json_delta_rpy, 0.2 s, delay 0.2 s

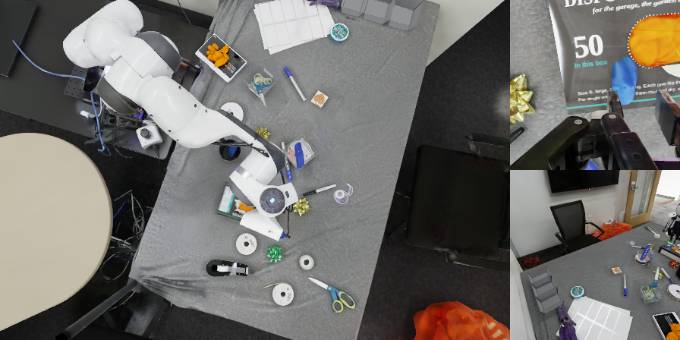R 630 -335 127, -1 0 -100, -99 13 1, 32. Camera 601 -371 1312, -4 12 -99, 96 30 0

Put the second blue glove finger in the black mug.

{"arm": {"position": {"x": 0.5, "y": -0.1, "z": -11.7}, "rotation": {"roll": 0.1, "pitch": 0.1, "yaw": 0.4}, "grip": 0.48}}
